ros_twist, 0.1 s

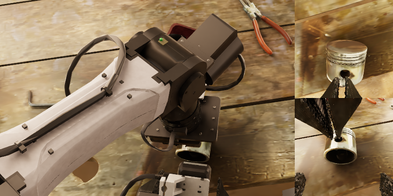R 189 -35 63, 82 -31 -47, -35 -94 2, 85. L 258 -48 76, 3 -11 -99, -33 -94 9, 10. Camera -2 6 761, 44 0 -90, -17 -98 -8

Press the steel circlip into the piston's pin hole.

right_twist: {linear: {x: 0.000, y: 0.000, z: 0.000}, angular: {x: 0.00, y: 0.00, z: 0.00}}
right_gripper: {position: 0.086}
left_twist: {linear: {x: -0.001, y: -0.003, z: 0.006}, angular: {x: -0.02, y: 0.01, z: 0.02}}
left_gripper: {position: 0.004}
